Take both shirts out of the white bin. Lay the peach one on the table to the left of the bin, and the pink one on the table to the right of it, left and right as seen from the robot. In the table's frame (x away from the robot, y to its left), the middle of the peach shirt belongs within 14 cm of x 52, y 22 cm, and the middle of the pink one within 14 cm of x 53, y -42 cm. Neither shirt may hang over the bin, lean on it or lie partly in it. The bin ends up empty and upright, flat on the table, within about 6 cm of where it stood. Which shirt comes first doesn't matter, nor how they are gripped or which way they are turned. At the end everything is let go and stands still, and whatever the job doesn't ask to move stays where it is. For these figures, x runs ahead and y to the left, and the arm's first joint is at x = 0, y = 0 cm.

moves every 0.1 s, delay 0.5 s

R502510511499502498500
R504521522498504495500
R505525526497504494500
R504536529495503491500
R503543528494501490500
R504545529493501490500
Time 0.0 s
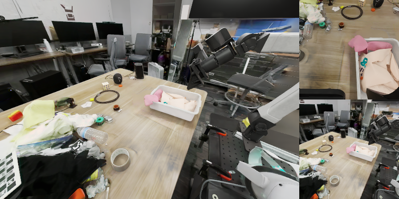C535 R549564372435569531544501590074

R503536520494500492500
R503536519494499492500
R503537521494499492500
R504542528493500492500
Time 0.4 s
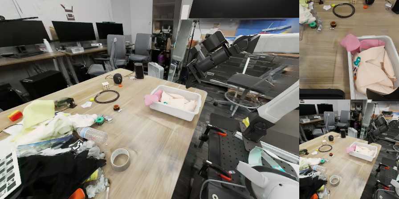C535 R551568381440572535551500586074

R503534522494500493500
R502531523495499494500
R500529525495499495500
R501533530495500494500
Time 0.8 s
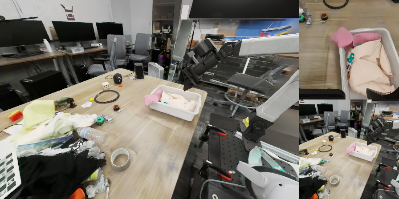C535 R552577389447577535554500584074

R503531523495499494500
R503530518495498494500
R502526515495498495500
R501525517495498496500
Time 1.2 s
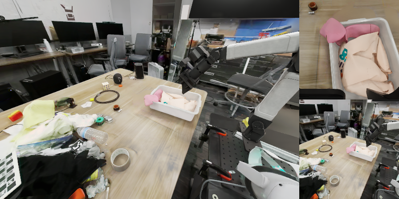C535 R554586397454583532557500582074

R503526514494499496500
R504525510494499496500
R503522507495498497500
R502520506495498497500
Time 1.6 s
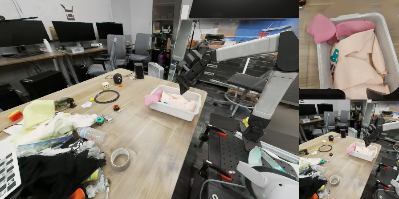C535 R555593405459586531559499581074

R502519505495498497500
R502520506495498497500
R503521504495498496500
R504521503494498497500
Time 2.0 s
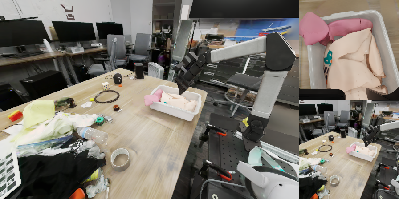C535 R556597410462587530560499580074

R504519501495498497500
R504517499495499497500
R503515497495499498500
R502515497495499498500
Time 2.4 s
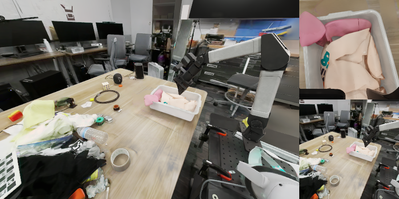C535 R556598413462588530560498580074

R503515497495498498500
R503515497495499498500
R503514497496499498500
R503509497497499498500
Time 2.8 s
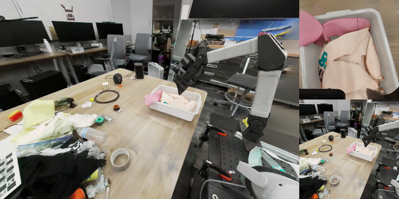C535 R556599414463588529560498580074

R502504497
R501502498
R502502498
R502501498
R502501498
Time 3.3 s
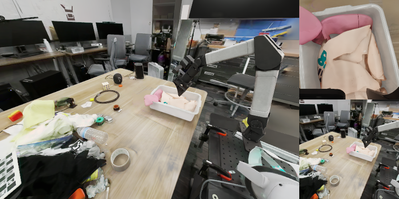C535 R556602414464589527559500581074

R502501498
R502501498
R502501498
R502501499
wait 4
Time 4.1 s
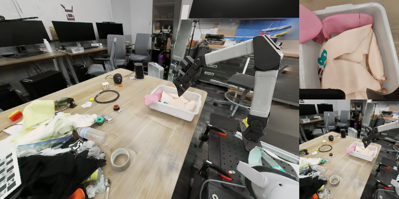C535 R556603413464590526558500581074

hold
R497515502
R494529504
R493537506
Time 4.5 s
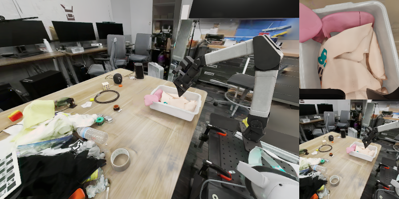C535 R556603413464590525558500581074

R490544507
R488543508502499502500
R486538510504499503500
R485532510505499504500
R486525509505499504500
R486521508505499504500
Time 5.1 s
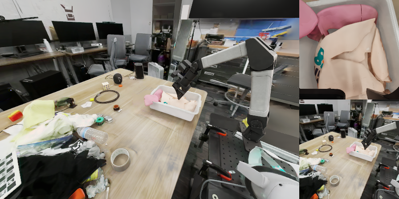C535 R556611413467592523559501581074

R488518507504499504500
R490512504504499503500
R491511503503499503500
R491510503503499503500
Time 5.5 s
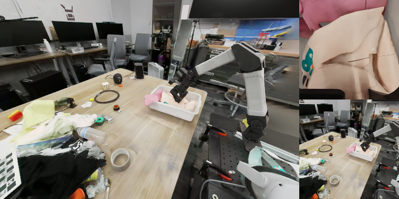C535 R555623415468592521559502581074

R491512503503499503500
R491513502503499502500
R491512502503499503500
R491511503503499503500
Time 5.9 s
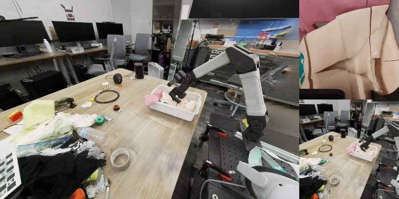C535 R553627417467592523559501581074

R491507503503499503460
R492506502503499503460
R492504502503499503460
R492504501503499502461
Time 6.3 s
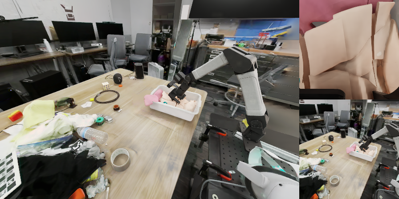C535 R553630417467592522559501581074

R492504501503499502475
R493504501503500502477
R494504501502500502478
R494505499501500502480
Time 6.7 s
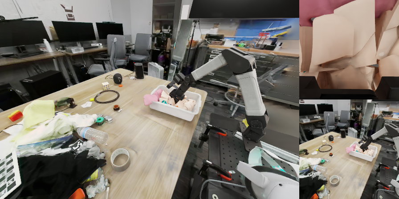C535 R553632417466591523558501581033

R495507498501501502481
R495507498501501502481
R495507498501501502481
R495507498
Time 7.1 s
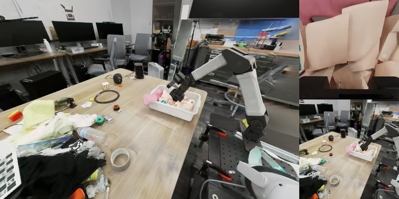C535 R552631418466591524557500582021

R495507497
R495507497
R495507498
R495507498
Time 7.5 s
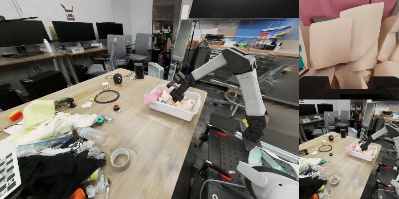C535 R552631418465591524557500582020

R495507497
R495507497
R495507497
R495487497501501503490
R495467497502501504490
R495444497503500505490
R495421498504501506490
R493427500505501507490
R492419502506501508490
R495419498504501507490
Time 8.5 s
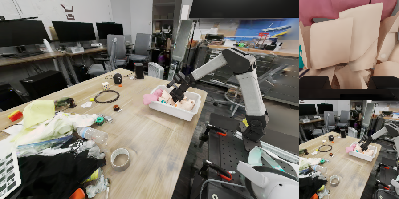C535 R552631418465591524557500582020

R498414494502501506490
R499406493503501507490
R500426491502500506490
R500427487502500506490
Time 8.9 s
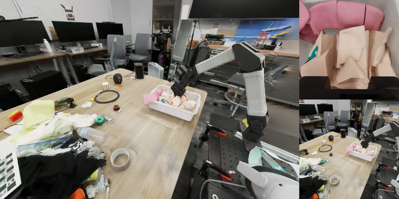C535 R551617419463589527557499582020

R501427484501500505490
R494419476501499505490
R494432479502500506490
R490432471503499506490
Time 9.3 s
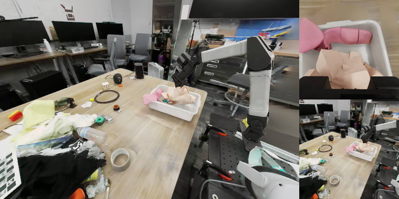C535 R549596421458586530557499582020

R483441456501497505490
R473439447502496506490
R470449446503497506490
R474461449503498506490
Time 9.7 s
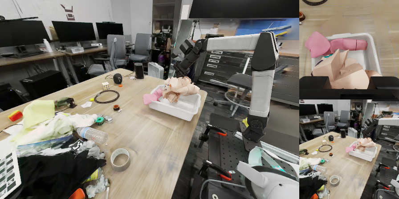C535 R548578421455583532557499582020

R480470455503500505490
R491472470504503504490
R490473472505503505490
R487473470505503506490
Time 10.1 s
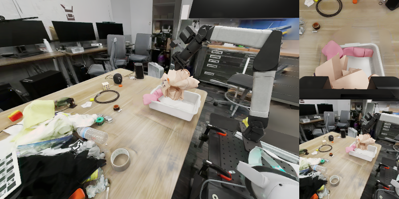C535 R539564411449581530552501586020

R481474465505501507490
R484474470505501507490
R481474471505501508490
R479475473506502509490
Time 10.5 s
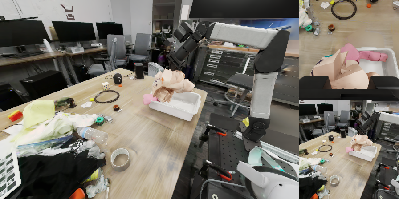C535 R529562398446580526547502588020

R474475470506502510490
R476475476506502510490
R473479476505502510490
R471482478505503510490
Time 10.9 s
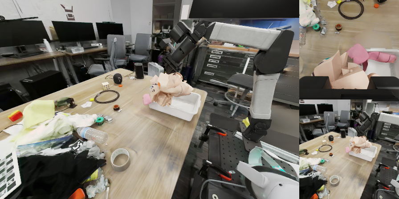C535 R523562388446580525544501590019

R465485475505503510490
R468488479504503509490
R468496479503504508490
R469502481503505507490
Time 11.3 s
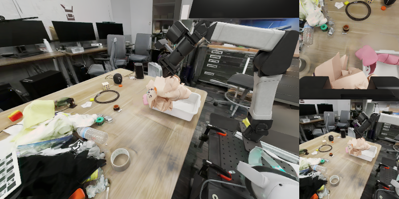C535 R518562377445580525541501591019

R466505479503506507490
R470501481503504507490
R471506484502505506490
R473509488501506506490
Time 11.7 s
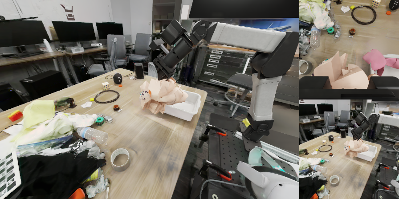C535 R511562369442578525540500592019

R471515489501507506490
R475511490501506506490
R477515491501506504490
R480520493500507503490
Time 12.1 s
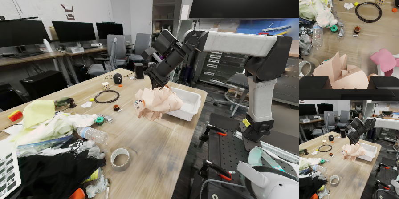C535 R504569361444579526540499592019

R480527495500508503490
R482520496500507503490
R484523496500506503490
R486527497499506502490
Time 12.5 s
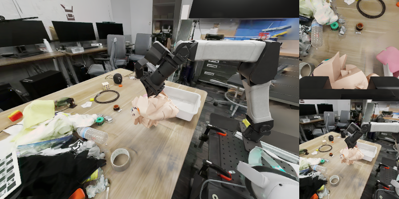C535 R499577358447581527543498590019

R486534498499507501490
R489531498499506500490
R491536498499506499490
R492537498498506498490
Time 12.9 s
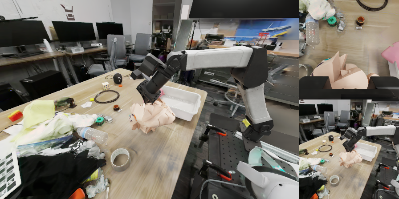C535 R496587357451583528547498588019

R490540499498507498490
R491532499498506499490
R490529500499506500490
R489522500499505502490
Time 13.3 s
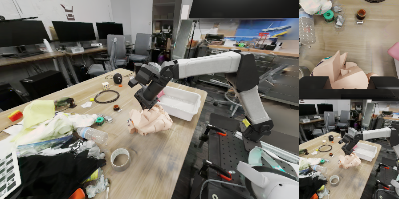C535 R494598357455585527551499586019

R487517500499505503490
R485514501499505504490
R485512500499504503490
R488510499499503503490
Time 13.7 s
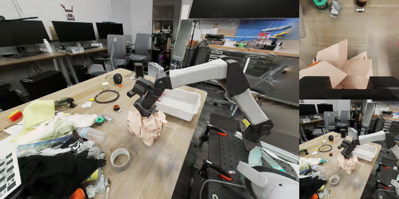C535 R494611356462589526554498584018

R491512498499503502490
R494515498499503501490
R494517498499503501490
R494519498498503500490
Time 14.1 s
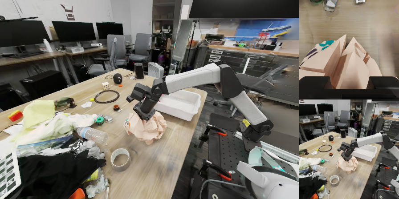C535 R493617356465590526556498583018

R495522498498504500490
R496524498498504499490
R499524497498503499490
R499523497497503498490
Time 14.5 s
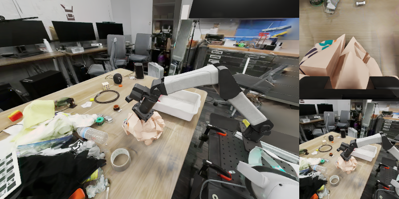C535 R492617357464589527557498582018

R501523496497503498490
R501523496497503498490
R503523496497503498490
R503523496497502498490
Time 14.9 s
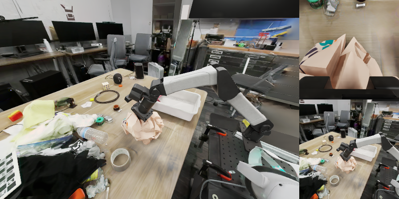C535 R490618357463589528557498582018

R503523496497502498490
R503523496497502497490
R503523496497502497540
R503523496497502497540
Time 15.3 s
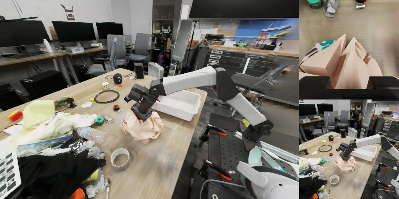C535 R490618357463589528558498582018

R503523496497502498540
R503520496497502498533
R502515497498502499516
R502511498499502499508
R501504498
R498497499
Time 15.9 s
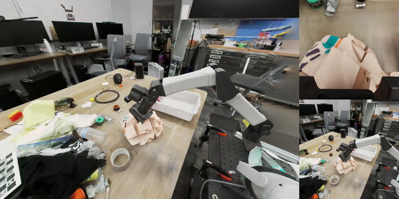C535 R490619357464589528558498581050

R497495500
R497496500
R498496500
R499477500502500503500
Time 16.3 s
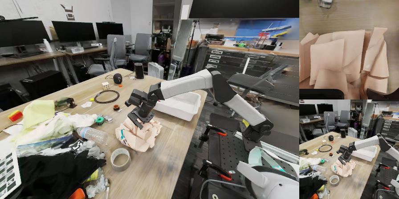C535 R491625356467591526559498581074

R501458500503500505500
R502435500505500507500
R502412501506500510500
R502419502506500509500
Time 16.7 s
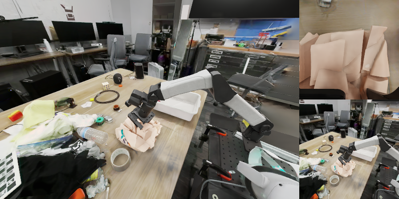C535 R491625356467591526560499580074

R508416508507499508500
R514419514508499507500
R523435525507498503500
R527447536506497502500
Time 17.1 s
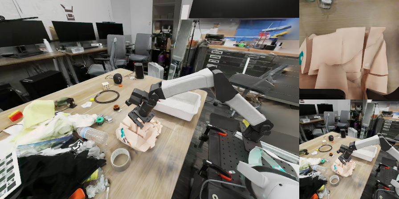C535 R491621356465590527560499580074

R532460546505497500500
R527474538503498499500
R523481535502496499500
R519483530501494500500
